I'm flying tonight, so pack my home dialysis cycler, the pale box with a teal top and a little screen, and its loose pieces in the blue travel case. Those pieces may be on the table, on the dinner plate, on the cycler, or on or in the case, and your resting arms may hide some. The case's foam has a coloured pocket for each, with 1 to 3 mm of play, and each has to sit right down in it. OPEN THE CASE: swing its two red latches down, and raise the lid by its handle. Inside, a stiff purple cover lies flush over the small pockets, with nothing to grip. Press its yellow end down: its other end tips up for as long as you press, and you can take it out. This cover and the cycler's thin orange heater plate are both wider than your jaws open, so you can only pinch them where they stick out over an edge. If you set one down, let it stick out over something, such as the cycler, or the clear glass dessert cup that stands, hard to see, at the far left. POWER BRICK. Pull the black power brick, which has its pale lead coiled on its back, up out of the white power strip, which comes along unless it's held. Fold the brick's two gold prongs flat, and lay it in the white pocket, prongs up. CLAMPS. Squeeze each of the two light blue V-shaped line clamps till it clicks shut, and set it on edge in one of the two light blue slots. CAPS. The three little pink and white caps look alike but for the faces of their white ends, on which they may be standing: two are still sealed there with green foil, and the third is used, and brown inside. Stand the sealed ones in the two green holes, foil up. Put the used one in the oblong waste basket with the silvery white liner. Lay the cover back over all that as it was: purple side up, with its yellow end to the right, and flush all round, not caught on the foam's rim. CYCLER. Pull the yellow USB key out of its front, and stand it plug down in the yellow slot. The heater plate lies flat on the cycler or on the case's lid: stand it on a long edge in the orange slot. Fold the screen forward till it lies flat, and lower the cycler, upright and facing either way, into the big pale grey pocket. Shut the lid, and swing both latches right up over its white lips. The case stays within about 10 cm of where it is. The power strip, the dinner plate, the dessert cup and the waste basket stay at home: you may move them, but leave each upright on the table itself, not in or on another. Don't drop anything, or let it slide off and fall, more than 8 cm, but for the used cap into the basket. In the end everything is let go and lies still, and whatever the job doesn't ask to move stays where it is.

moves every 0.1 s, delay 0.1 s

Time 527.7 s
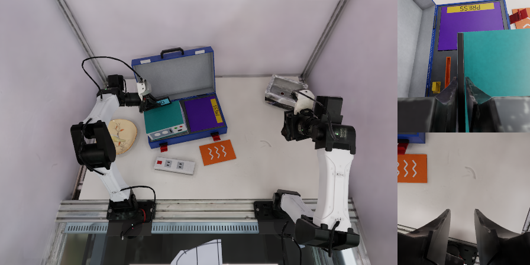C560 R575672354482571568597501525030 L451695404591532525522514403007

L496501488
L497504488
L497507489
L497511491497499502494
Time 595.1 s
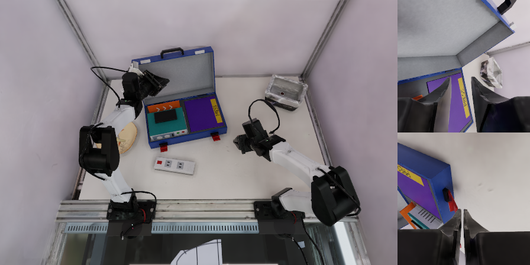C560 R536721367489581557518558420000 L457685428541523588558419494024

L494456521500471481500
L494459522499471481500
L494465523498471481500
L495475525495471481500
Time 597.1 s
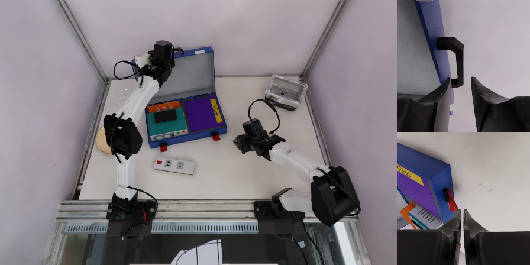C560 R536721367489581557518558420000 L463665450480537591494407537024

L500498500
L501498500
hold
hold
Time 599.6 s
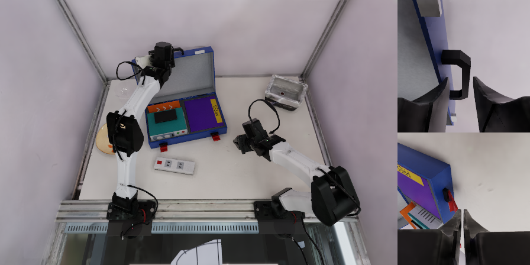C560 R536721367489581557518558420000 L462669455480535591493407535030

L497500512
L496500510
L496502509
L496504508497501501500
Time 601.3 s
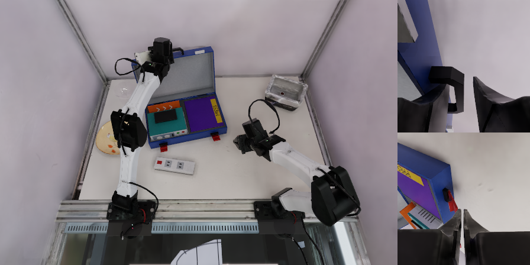C560 R536721367489581557518558420000 L461669461481536591494407536030

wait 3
L500499500500499500494
L500499500500499500494
L500499500500499500488
L500500500500499500488
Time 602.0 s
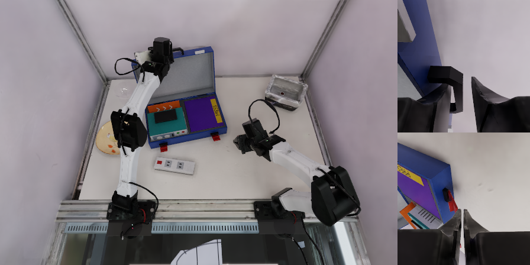C560 R536721367489581557518558420000 L461669461481536591494407536025

L500501500500500500488
L500500500500500500491
L500498500501500500493
L500497500501499500494
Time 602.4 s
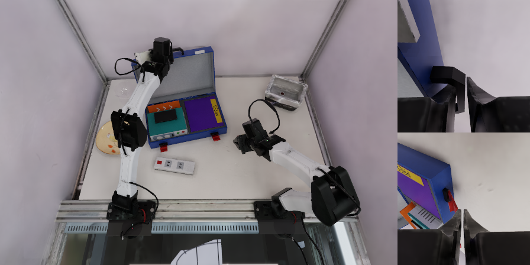C560 R536721367489581557518558420000 L460669461481537591494407537011

L500497500501500500495
L500498500501500501495
L500497500501500501504
L500498500
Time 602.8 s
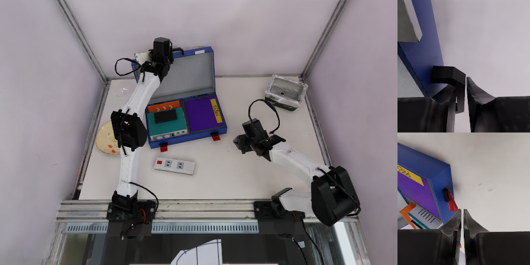C560 R536721367489581557518558420000 L460669461481537591493407537011

L500498500
L500498500
L500498500
L500498500
L499498500
L499498500
L500498500
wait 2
L499498500
L499498500
hold
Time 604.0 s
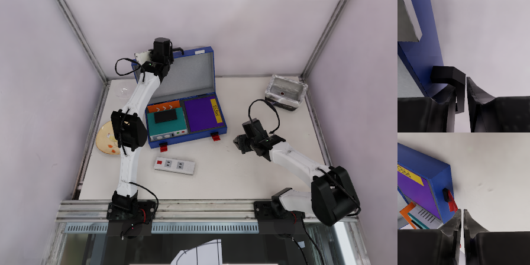C560 R536721367489581557518558420000 L461669461480537591493407536011

hold
hold
L504496492500502500500
L507493484500503500500
L510490471498505500500
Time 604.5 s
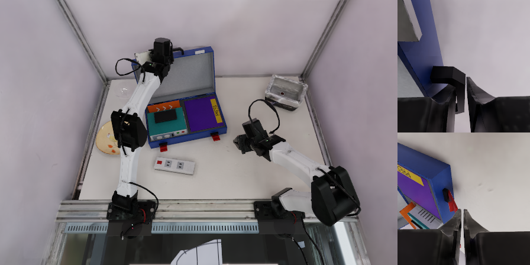C560 R536721367489581557518558420000 L461669461480536591494407535011

L510487458496506500500
L509488458494506500500
L511489452493507500500
L511491450492508500500
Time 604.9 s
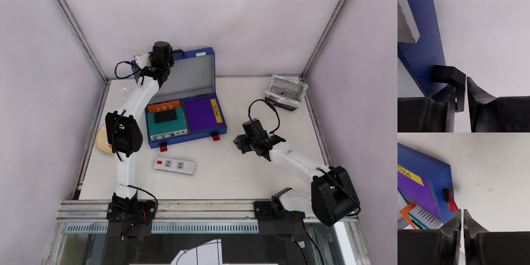C560 R536721367489581557518558420000 L462667454482533593494406533012

L511493454493507500504
L512496450492508500500
L512498448492509500500
L511500453492508500504
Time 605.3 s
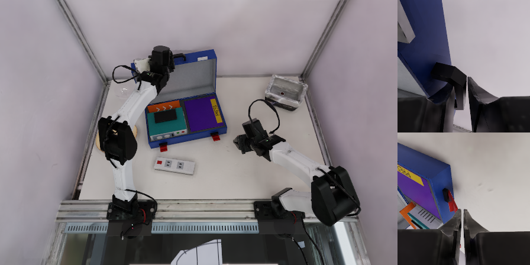C560 R536721367489581557518558420000 L464665444486535593495406534014

L512503450491509501500
L512506449491509501500
L511507453492508501504
L512511450491509501500
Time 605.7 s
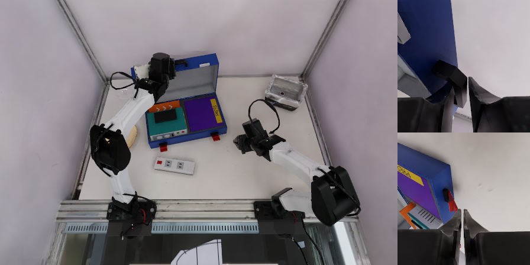C560 R536721367489581557518558420000 L467665433491536593497407536017

L513514450491509501500
L512514455492508501504
L512518453491508501500
L513521453491509501500
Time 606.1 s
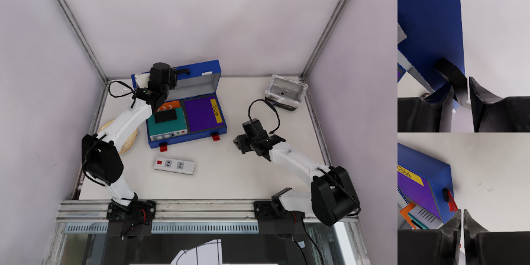C560 R536721367489581557518558420000 L469666421496538592499407538018

L511520458492508501500
L512525456491508501504
L513529456491509501500
L511528461491508501500
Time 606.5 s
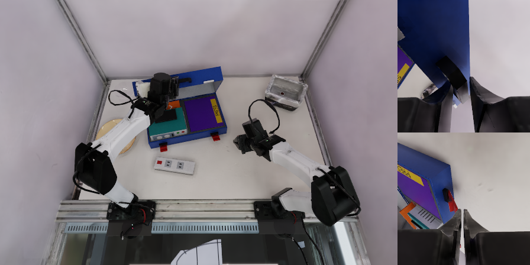C560 R536721367489581557518558420000 L471670412501539592501408539020

L512533460491508502500
L512536460491508502500
L511535464491508502500
L512540463491508502500
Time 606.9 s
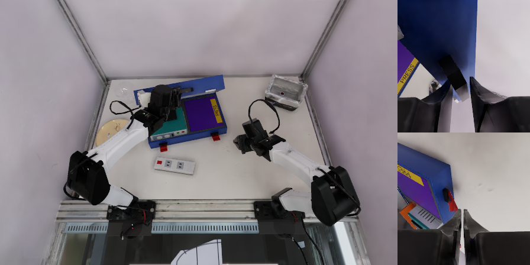C560 R536721367489581557518558420000 L473675402505539592503408539020

L512543465491508502500
L511542468491508502500
L511547468491508502500
L511552469491509502500
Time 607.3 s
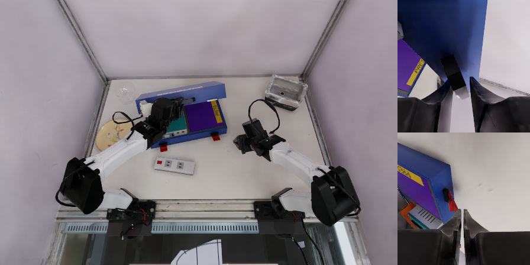C560 R536721367489581557518558420000 L475681394510539592504408538020

L511550472491508503500
L511554472491508503500
L511559473491508503500
L510557475490507504500
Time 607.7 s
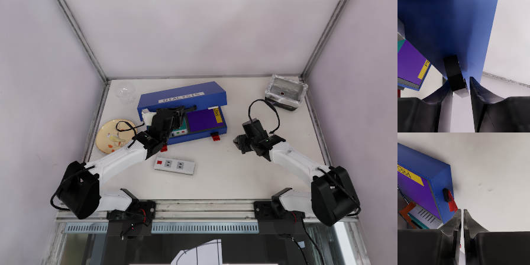C560 R536721367489581557518558420000 L477688388514536592505407536019

L510562476490506504500
L509564479490505504500
L508564480489505504500
L507565482488504505500
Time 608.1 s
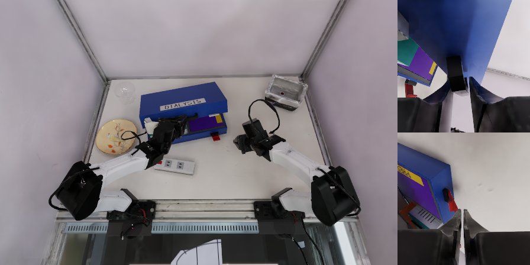C560 R536721367489581557518558420000 L478697383517533593505406533019

L507561485488504505500
L506561486488503505500
L505558488488503505500
L504555489488503506500
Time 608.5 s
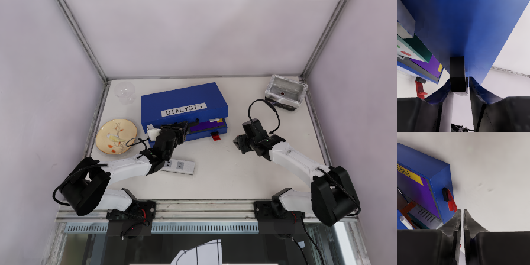C560 R536721367489581557518558420000 L479704380518531593503405531018

L502552490487503506500
L502547489487504507500
L501545490488504507500
L501545491488503507500
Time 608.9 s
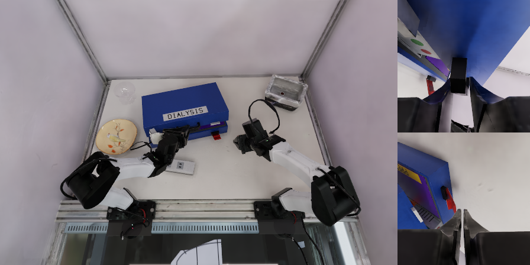C560 R536721367489581557518558420000 L481709379519532593503405532019

L501546491488503507500
L501546491488503507500
L500542491487503507500
L500539492487503508500
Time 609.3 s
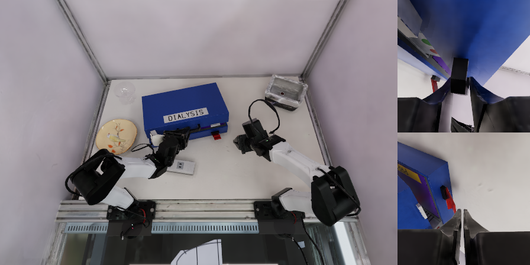C560 R536721367489581557518558420000 L481712378519531593503405531019

L500537492487503508500
L499536493487502508500
L499537492487502508500
L499536493487503508500
L499536493487503508500
L499537492487502508500
L500536492487503508500
L499536493487502508500
L499536493487502508500
L499537492487503508500
L500536493487503508500
L499536493487502508500
L500500500500500500500
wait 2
L500502500
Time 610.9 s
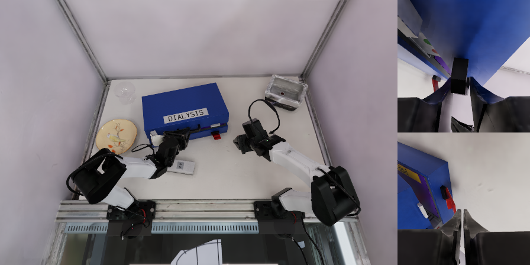C560 R536721367489581557518558420000 L481713378520531593503405531019

L500503500
L500503500
L500503500499500500514
L500503499499500500512
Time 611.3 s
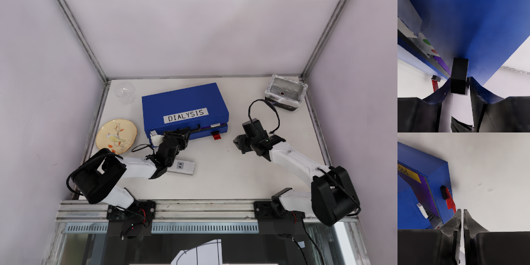C560 R536721367489581557518558420000 L481712378520531593504405530020

L500503500498500499510
L500503500
L500503499498499498500
L500503499498499498500
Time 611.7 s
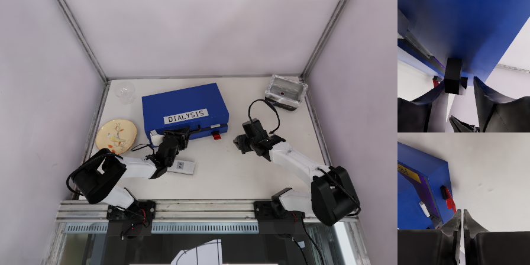C560 R536721367489581557518558420000 L481712378519530593506405530031

L500507499497500500500
L501512498496500501500
L501516497495500503500
L501519496494500505500
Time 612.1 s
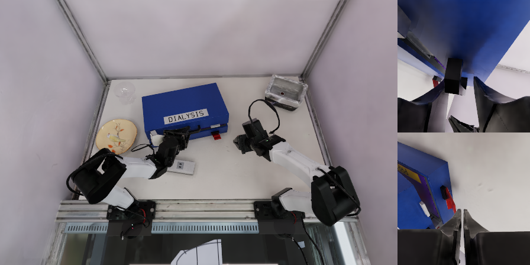C560 R536721367489581557518558420000 L481713378519531593505405531031

L501520496494500505500
L501519497494500504500
L501515498496499503500
L501514498496500502500
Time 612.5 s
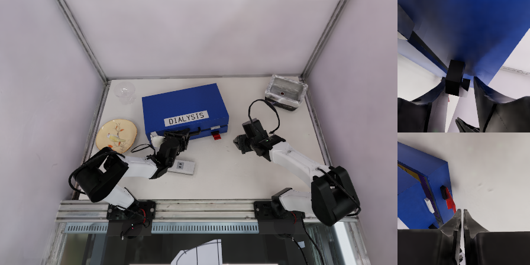C560 R536721367489581557518558420000 L480717378518535592508406534031

L501513498496500501500
L502511498497500501500
L502513498496500501500
L502514497496500501500
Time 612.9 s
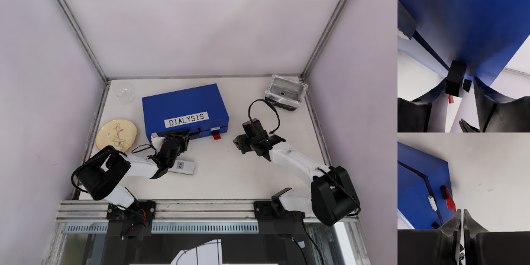C560 R536721367489581557518558420000 L480719378517537591508407536031

L502512498496500501500
L502509498497500501500
L502507498
L502506498
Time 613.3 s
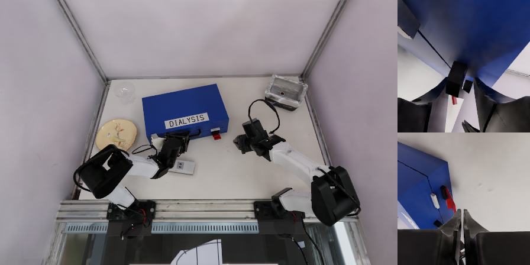C560 R536721367489581557518558420000 L480721378516539591509408538031

L502505498
L502505498
L502505498
L502503499
L501503500
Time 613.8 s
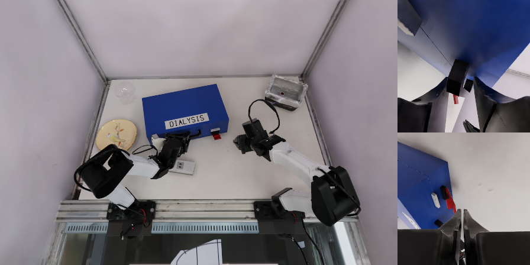C560 R536721367489581557518558420000 L480722377517540590509408539031

hold
hold
hold
L501498501
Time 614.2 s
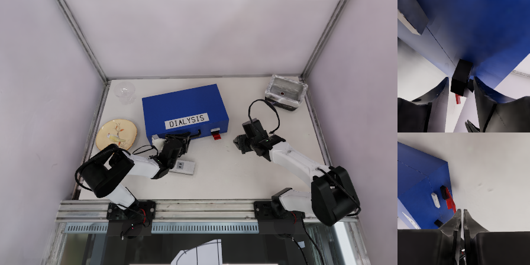C560 R536721367489581557518558420000 L480723377516541590509409540031

L501498501
L501498501
L501497501
L501497501
R487507500500497500500 L500494495
R473515501500494500500 L498492488
R462522502500492501500 L497488483
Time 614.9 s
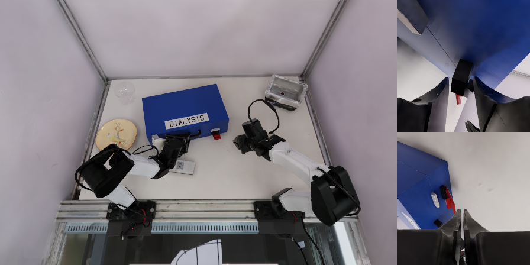C560 R534722367488582556519558420000 L481723376516541590510409540031

R470517504501494501500 L495489485
R470513507503495502500 L490492479499500501500
R467511509504495503500 L486491474499500503500
R470510507503495502500 L486494474499500503500
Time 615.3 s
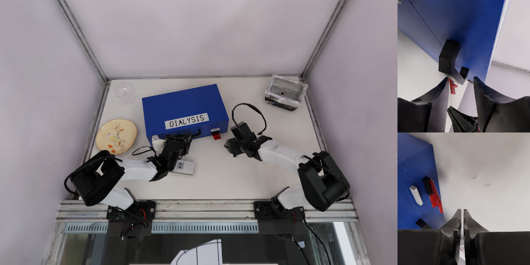C560 R525729366483583553527555421000 L482717372519539590509408538031

R480504507503498502500 L484498479498504510500
R490493510504501503500 L481507487496507518500
R493488511505502504500 L481511489495512524495
R494489510504502503500 L484507490496516527495
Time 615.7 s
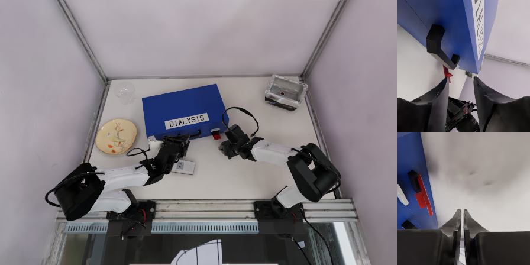C560 R520734366481584551531554422000 L481711367520538590511407536031

R495490509504502502500 L490502491497519527494
R496491508503502502500 L494498490497521527500
R496491507503501502500 L495498490497522527495
R496492506503501501500 L494499489497522528500
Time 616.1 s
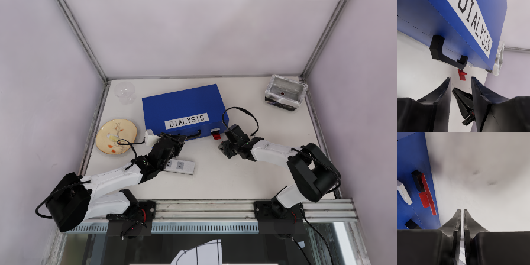C560 R519733367481583553530556423000 L476709366522544587539414534024

R497493505 L493501489497522528495
R498495503 L493503489497523528500
R500498501 L492503489497523527495
L492504489498523527500
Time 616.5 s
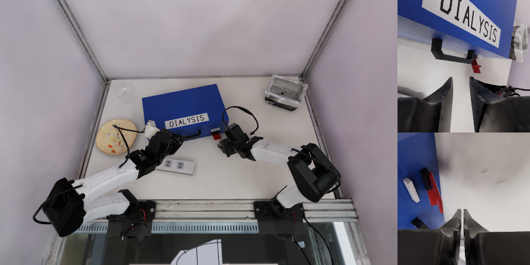C560 R519731368481581555529558424000 L474707365525552582563427526019

L493504489498522526500
L492504490498522526500
L492505491498522525495
L491507492498522525495
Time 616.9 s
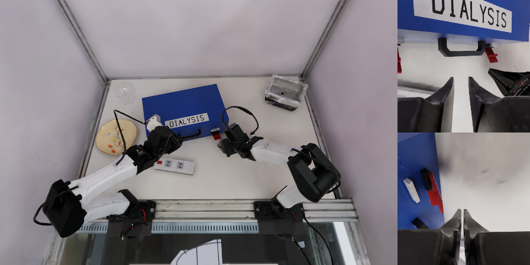C560 R519731368481581555529558424000 L472706363527558577582444513016

L492509491497522526495
L492509490498522526500
L492508491498522525500
L492508490498522524500
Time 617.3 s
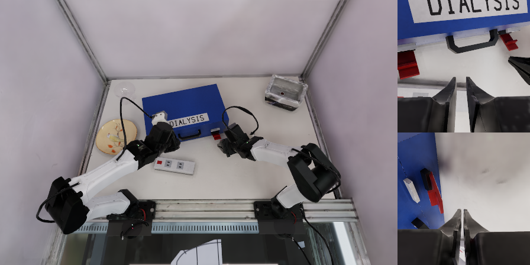C560 R519731368481581555529558424000 L470707362525566571594465499010

L493508491498522524500
L493507491498522524500
L493507492498522524500
L493506491498522524500
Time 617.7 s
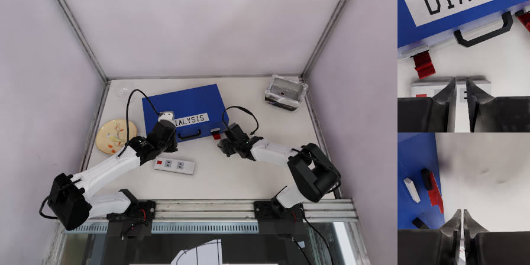C560 R519731368481581555529558424000 L468708361522572566597487482010

L492507492498521525491
L490507493499521525491
L489508494499520525500
L488508495500520525500
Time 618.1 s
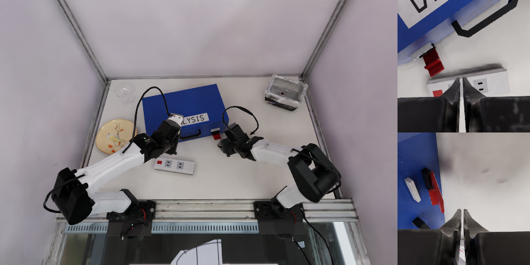C560 R519731368481581555528558424000 L466710359518577561593507463000

L488508495500520525500
L488509495500520525500
L488510496500519525500
L488511497500519525500
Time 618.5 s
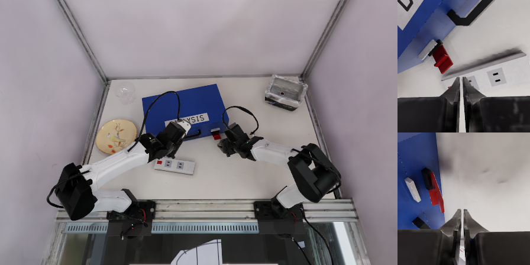C560 R519731368481581555528558424000 L464712357511581557581526447000

L488513497500519525500
L488514497500519525500
L487517496500519526500
L485520495499519527500
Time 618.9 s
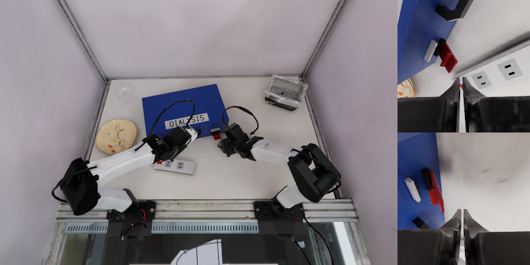C560 R519731368481581555528558424000 L463715356504582557563542434000

L483522494499517526500
L482523493499515524500
L484520494499513521500
L487515496499509515500
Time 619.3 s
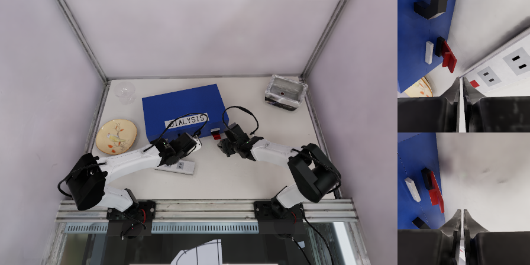C560 R519731368481581555528558424000 L462719355497582557543552427000

L489513498499508512500
L489514498500508512500
L489516496499509513500
L490517496499510514500
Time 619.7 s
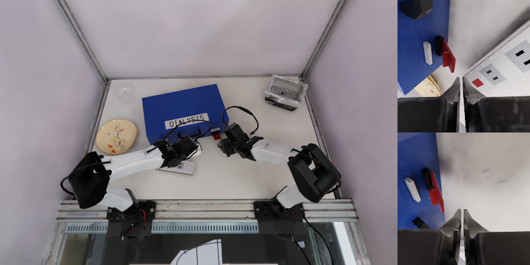C560 R519731368481581555528558424000 L460721355491582557529557423000

L491514497499508511500
L491511498500505508500
L492509498500503505500
L493508497500502504500
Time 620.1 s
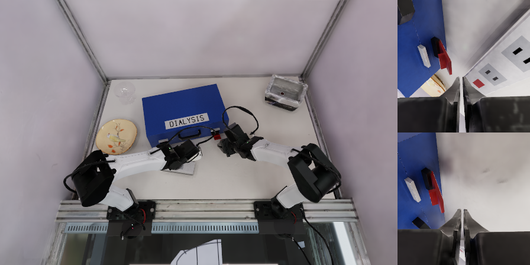C560 R519731368481581555528558424000 L459723355489581558519559421000

L493508497499501504500
L493508497499501504500
L493507497499501503500
L495505498
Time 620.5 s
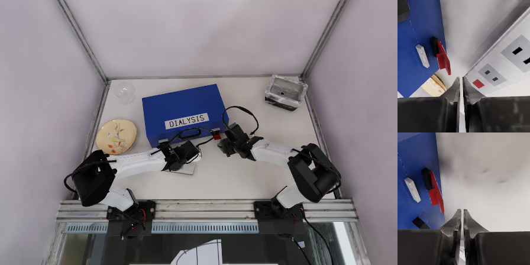C560 R519731368481581555528558424000 L458725354488581558518559421000

L498502499
hold
hold
hold
